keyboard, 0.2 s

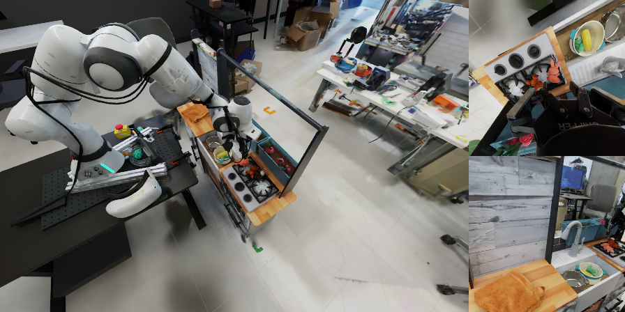R 45 748 572, 5 100 0, -13 1 99, 61. Camera 995, -1 81 59, 100 1 0

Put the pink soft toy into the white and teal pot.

> s1
